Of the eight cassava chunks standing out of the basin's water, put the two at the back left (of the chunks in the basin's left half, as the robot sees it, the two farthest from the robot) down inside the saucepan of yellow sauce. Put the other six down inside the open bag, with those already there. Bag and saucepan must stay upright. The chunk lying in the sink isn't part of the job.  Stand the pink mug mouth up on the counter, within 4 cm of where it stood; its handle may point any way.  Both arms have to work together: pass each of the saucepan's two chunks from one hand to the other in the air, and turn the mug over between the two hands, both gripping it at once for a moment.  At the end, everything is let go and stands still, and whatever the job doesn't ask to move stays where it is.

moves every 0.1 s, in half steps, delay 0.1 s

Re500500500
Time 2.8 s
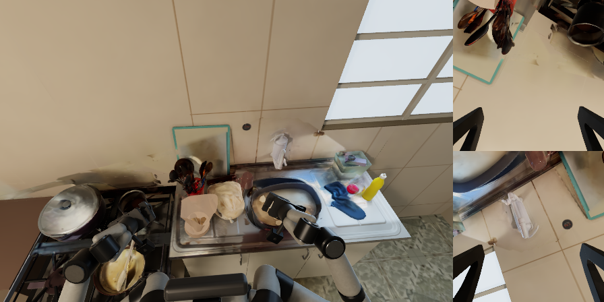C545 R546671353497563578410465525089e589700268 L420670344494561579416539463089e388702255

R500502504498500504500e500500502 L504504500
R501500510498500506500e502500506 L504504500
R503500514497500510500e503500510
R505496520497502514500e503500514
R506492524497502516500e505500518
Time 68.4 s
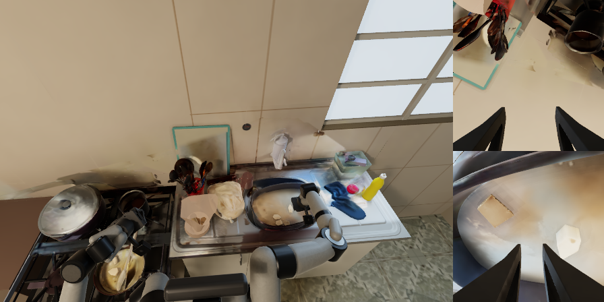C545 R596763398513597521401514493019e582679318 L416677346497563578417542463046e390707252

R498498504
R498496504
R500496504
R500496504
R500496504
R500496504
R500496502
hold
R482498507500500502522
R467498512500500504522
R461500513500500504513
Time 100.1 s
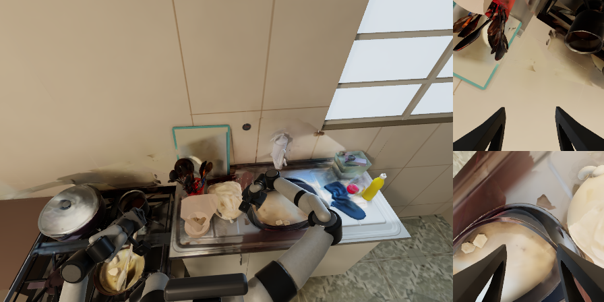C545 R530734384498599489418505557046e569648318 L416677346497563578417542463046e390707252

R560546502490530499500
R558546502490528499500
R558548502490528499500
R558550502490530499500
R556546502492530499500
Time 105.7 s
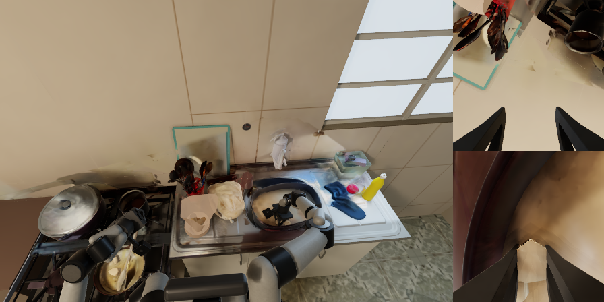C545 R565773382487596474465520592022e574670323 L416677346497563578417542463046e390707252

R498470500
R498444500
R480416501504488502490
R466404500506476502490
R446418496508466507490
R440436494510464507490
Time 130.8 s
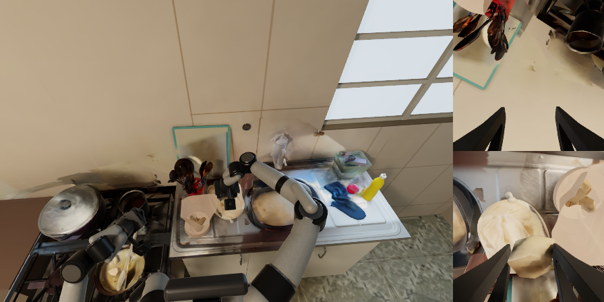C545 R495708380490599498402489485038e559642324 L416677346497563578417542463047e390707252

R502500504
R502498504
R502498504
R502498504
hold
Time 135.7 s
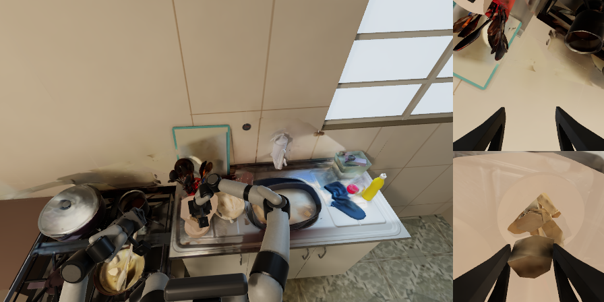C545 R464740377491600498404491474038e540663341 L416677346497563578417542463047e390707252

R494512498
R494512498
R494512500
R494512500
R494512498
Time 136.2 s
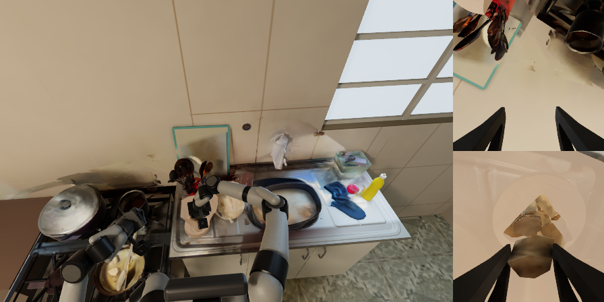C545 R463743377491600498404491474038e539664341 L416677346497563578417542463047e390707252

R494512500
R494512500
R496508500
hold
hold
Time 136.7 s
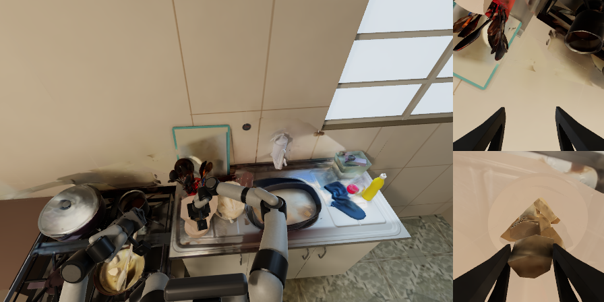C545 R462746377491600497404491474038e539666342 L416677346497563578417542463047e390707252

hold
R500498500500500502514
R500498500500500502510
R500500500498500500509
hold
hold
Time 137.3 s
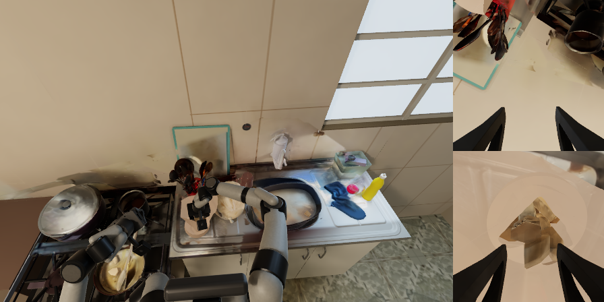C545 R462746378491600497404490474046e539666342 L416677346497563578417542463047e390707252

R500498496
R500498496
R510472499
R518446499
R534410504
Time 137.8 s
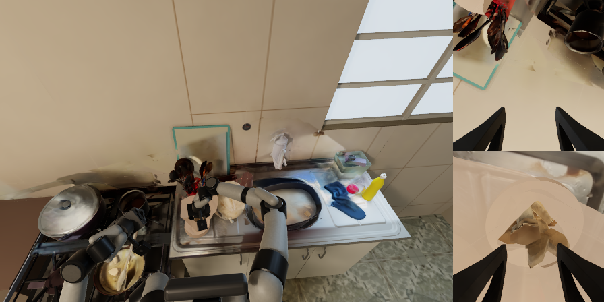C545 R462744376490599495404489474046e539665341 L416677346497563578417542463047e390707252

R543390513
R545382511
R545384511
R559394510504506496500
R573402513504514496500
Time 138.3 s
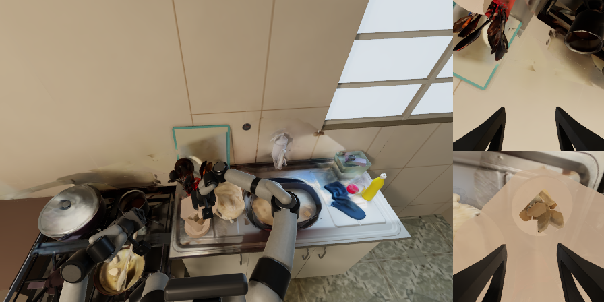C545 R471719376489599495404488474046e546651335 L416677346497563578417542463047e390707252

R585442516502524494500
R585476516502528494500
R575500511500528494500
R573508511500526494500
R573510513502526496500
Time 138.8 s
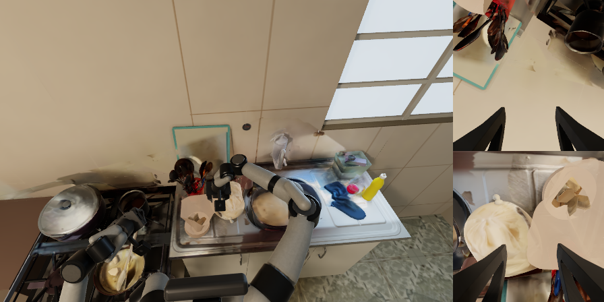C545 R489709379491600498401491492046e556643326 L416677346497563578417542463047e390707252

R575512513502526496500e542500469
R547508509502518498500e529504482
R547516509502514496500
R557526510502514494500
R571532513502518494500
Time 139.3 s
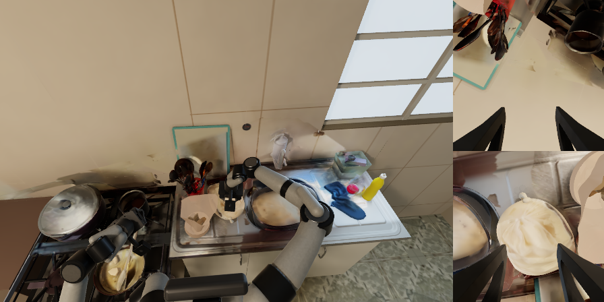C545 R504713381496600501400496508046e563642320 L416677346497563578417542463047e390707252

R551524509502516498500
R545524509502512498500
R551526511504514498500
R567536511502516496500
R552526508502512496500
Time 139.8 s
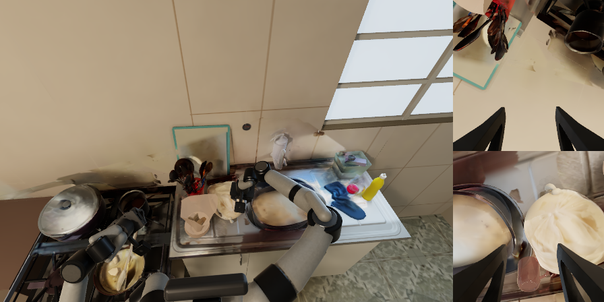C545 R519720383500600502402499520046e568643317 L416677346497563578417542463047e390707252

R545524509502512498500
R555526514504516496500
R573536513502518494500
R553526510502514496500
R547524511504514498500
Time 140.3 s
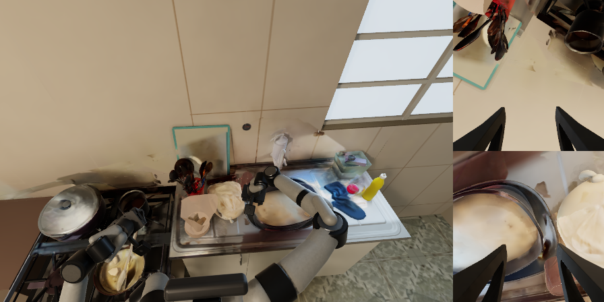C545 R530726385504600503404503528046e571645315 L416677346497563578417542463047e390707252

R555528514504514496500
R571536511502516494500
R553526510502514496500
R549524509502514498500
R557528514504514496500
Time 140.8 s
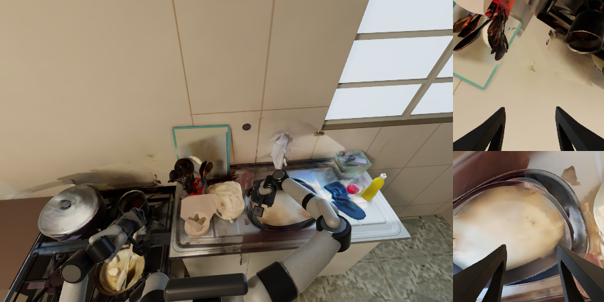C545 R542732387508600504407505537046e573647313 L416677346497563578417542463047e390707252

R573536513502518494500
R554526508502512496500
R549524509502512496500
R557528512502514496500
R571536513502518494500
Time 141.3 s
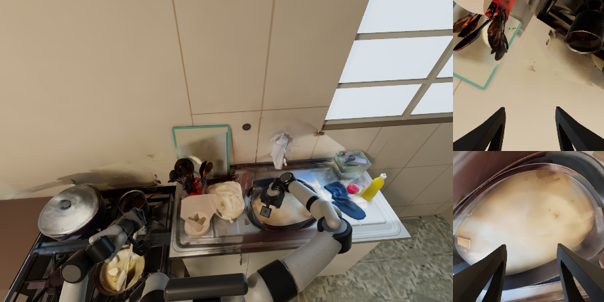C545 R555738389512599505412509546046e575649313 L416677346497563578417542463047e390707252

R547526509502512496500
R547522509502512496500
R557526512502514496500
R571534515502516494500
R545524511502510496500
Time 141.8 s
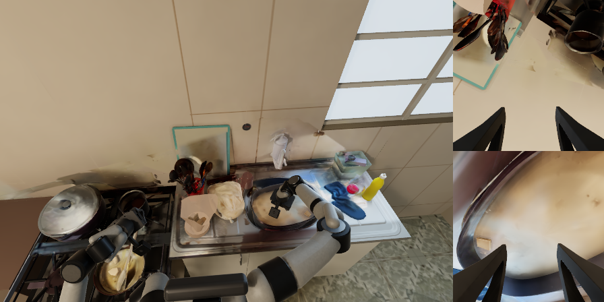C545 R570746390517598503418513556046e576653315 L416677346497563578417542463047e390707252

R541522511502510496500e508522507
R549526517504512496500e505528510
R573536511500518494500
R556530502498514496500
R541526509500510496500
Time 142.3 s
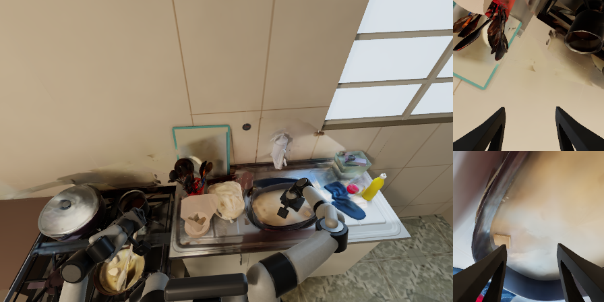C545 R586753391523597499427518566046e576659317 L416677346497563578417542463047e390707252

R541528517502508496500
R559528516504512496500
R544530501500510498500
R534524502500508498500
R525516512502506498500
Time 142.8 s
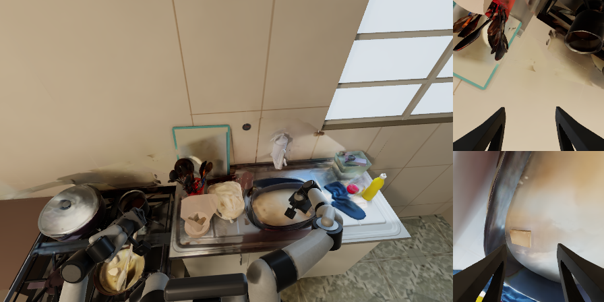C545 R596758393526597498433519572046e576664320 L416677346497563578417542463047e390707252

R525516512502506498500
R524516506
R518514505500502500500
R514510505500502498500
R510508505
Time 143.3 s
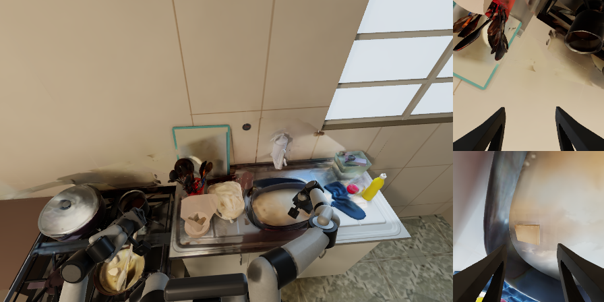C545 R602761395528596497436520574046e574668323 L416677346497563578417542463047e390707252

R510508505502504500500
R512508505
R514508505502502500500
R508506505
R502504504
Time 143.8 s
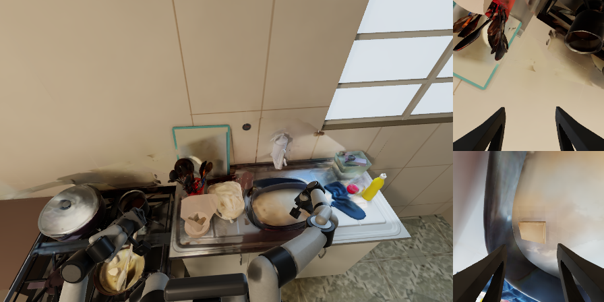C545 R605763395529596497438521576046e573670325 L416677346497563578417542463047e390707252

R498502504
R500500504
hold
hold
hold
hold
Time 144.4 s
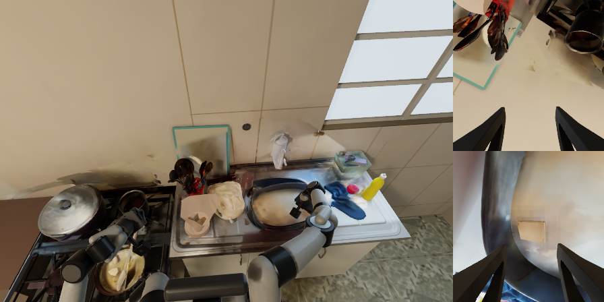C545 R605763395528596497438520576046e573671325 L416677346497563578417542463047e390707252

R506514504500502498494
R511526509500502498494
R510534507
R500524502
R498518500
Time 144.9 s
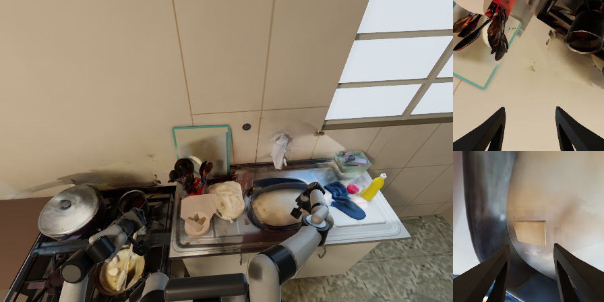C545 R607768397529596497439521576040e571675328 L416677346497563578417542463047e390707252

R502514502
R506516498
R504518496
R502516498
R502516500
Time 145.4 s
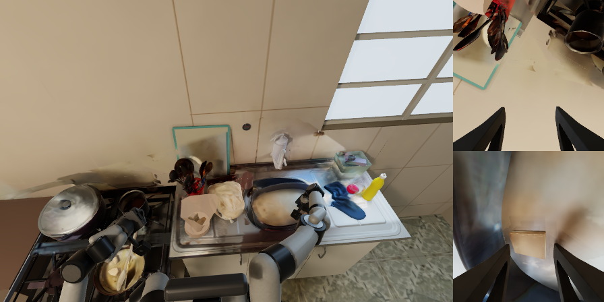C545 R608771397529596497439521576040e569678330 L416677346497563578417542463047e390707252

R502514500
R500510498
R498504498
hold
hold
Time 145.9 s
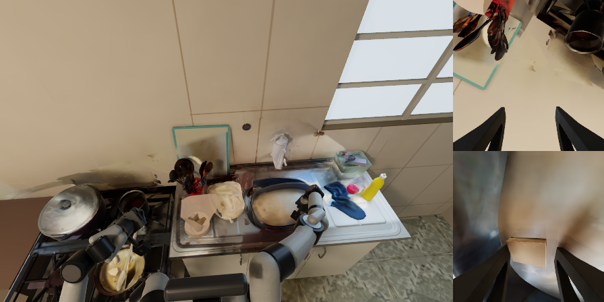C545 R609773397529596497439521576040e568679331 L416677346497563578417542463047e390707252

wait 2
R500498502500500500460
R500500502500500500460
R500500502500500500471
R500500500500500500471
R502500498500500500471
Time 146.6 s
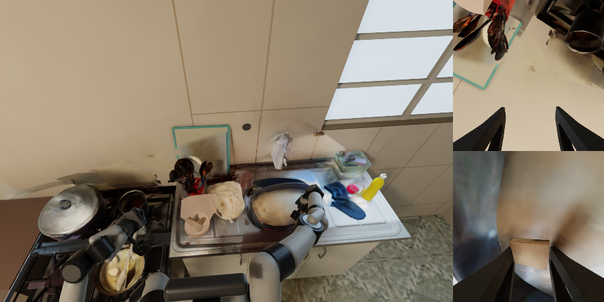C545 R608773397529596497439521576030e569679331 L416677346497563578417542463047e390707252

R502472498
R500444500
R474414498502492502490
R454396497502484504490
R432406491502478506490
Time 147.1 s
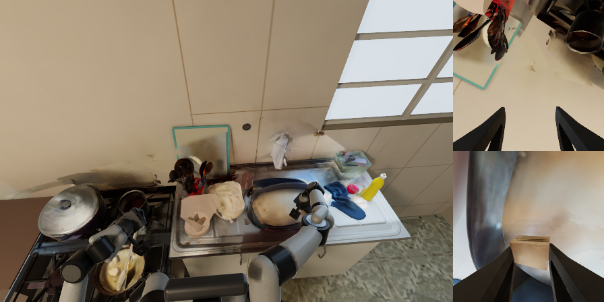C545 R600762396524597499432518571030e572670326 L416677346497563578417542463047e390707252

R425418487502476506490
R415428482499474508490
R413430484501474508490
R413428484501474508490
R411430480499472508490
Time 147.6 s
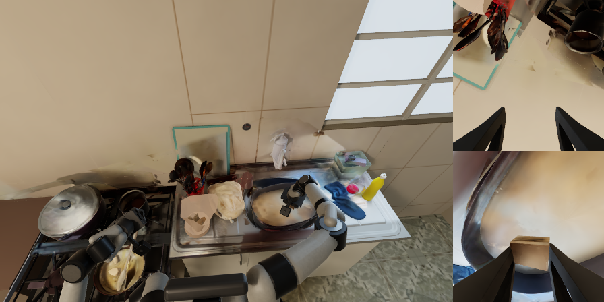C545 R579746394515599506417509555030e576656317 L416677346497563578417542463047e390707252

R411432480499472508490
R411434482499472508490
R411434482499472508490
R411434482499472508490
R407434482501472508490e499482490
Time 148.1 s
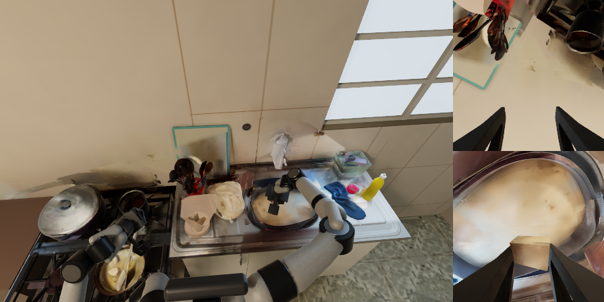C545 R552729389500600509404498530030e575647312 L416677346497563578417542463047e390707252

R407436484501472508490e496486496
R403436483501472510490
R411438482500472506490
R415444484502472506490
R425452489502476506490
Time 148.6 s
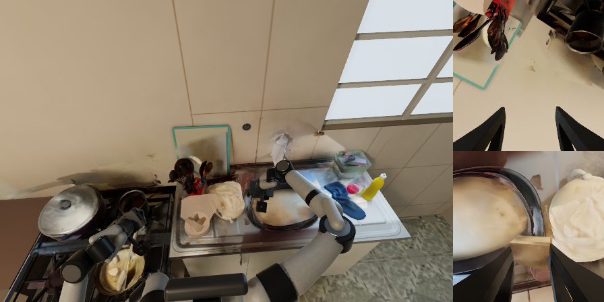C545 R531716386489599508401489508030e573644312 L416677346497563578417542463047e390707252

R437462490500480504490
R458474493500488502490
R454478495500486502490
R447484490500482502490
R429482489498478504490
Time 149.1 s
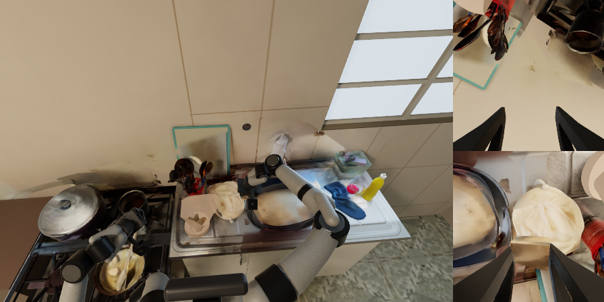C545 R515708383481598506402482492030e569643316 L416677346497563578417542463047e390707252

R451488491498484502490
R452494493498486502490
R446498492498484502490
R429498489498478504490
R449502489498484502490
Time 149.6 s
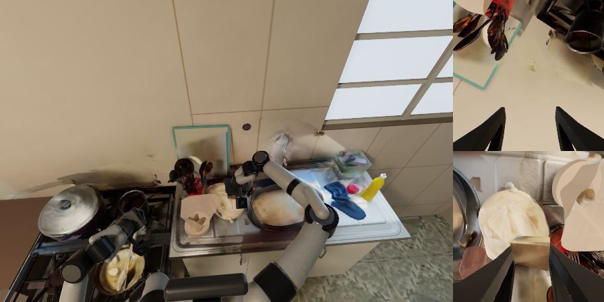C545 R498706381476597501406477477030e564643321 L416677346497563578417542463047e390707252

R455500489498492502490
R445494490498496500490
R427490487498494500490
R448494492e479506519
R462514497e487514517
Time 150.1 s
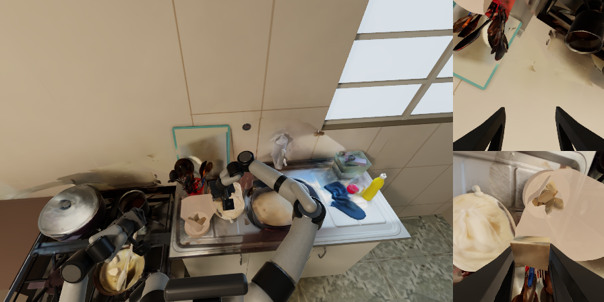C545 R485705378473596497408473471030e558645327 L416677346497563578417542463047e390707252

R456536499
R447552490
R451562487
R462566493
R464572496
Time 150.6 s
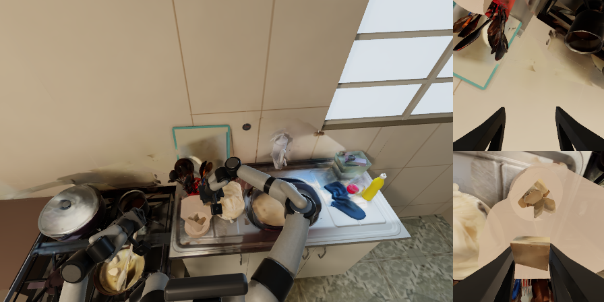C545 R475714378475597499407475472030e554649332 L416677346497563578417542463047e390707252

R474550494
R472548492
R472550498
R470554496
R474548494
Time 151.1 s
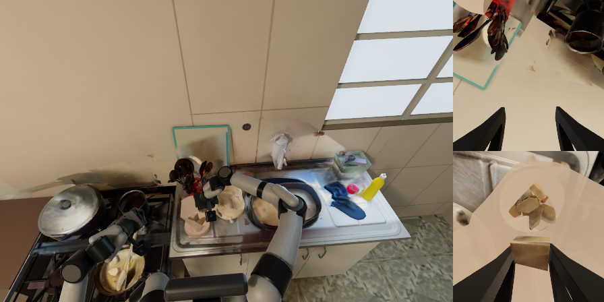C545 R468727377475597498407476471030e551656336 L416677346497563578417542463047e390707252

R486526501
R490520501
R490522501
R488524501
R490522499
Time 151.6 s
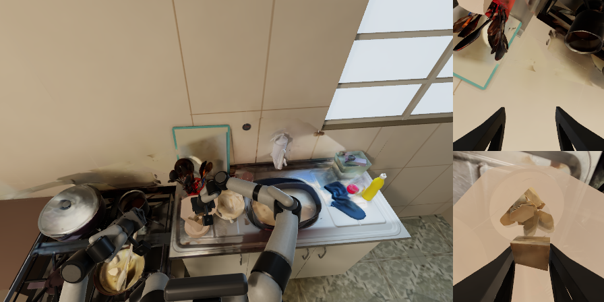C545 R464734376475597498407475471030e548661338 L416677346497563578417542463047e390707252

R492516501
R492516501
R492516501
R492516499
R496512500
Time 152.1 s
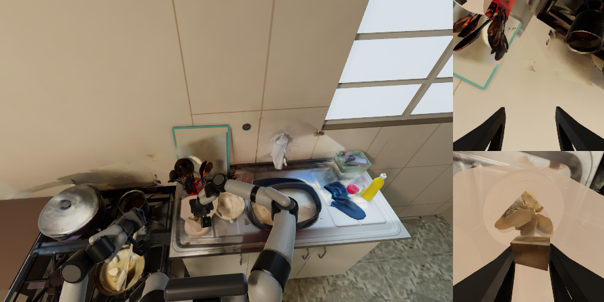C545 R462737376475597498408475471030e547663339 L416677346497563578417542463047e390707252

R498508502
R500504504
R500504502
R498504502
R500504502
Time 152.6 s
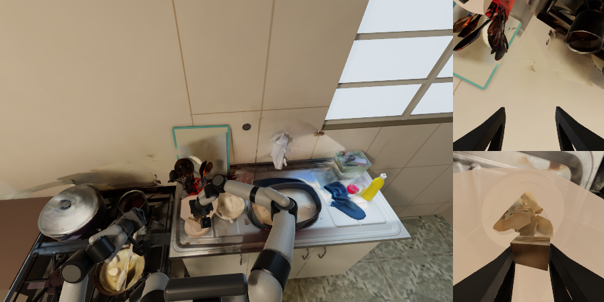C545 R462738376475597498407475471030e547664340 L416677346497563578417542463047e390707252

hold
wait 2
R498504502
R496508502
R492510499
R492512497
